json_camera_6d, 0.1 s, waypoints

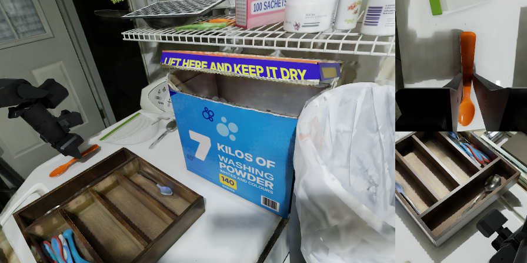R -372 72 710, 35 71 61, 74 20 -64, 13. Camera 437, -11 -83 -55
{"arm": {"position": [-0.372, 0.072, 0.710], "rotation": [0.578, -0.676, 0.457, 0.739, 0.196, -0.644], "gripper": 0.013}}

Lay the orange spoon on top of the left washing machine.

{"arm": {"position": [-0.371, 0.072, 0.710], "rotation": [0.575, -0.674, 0.464, 0.743, 0.193, -0.641], "gripper": 0.028}}
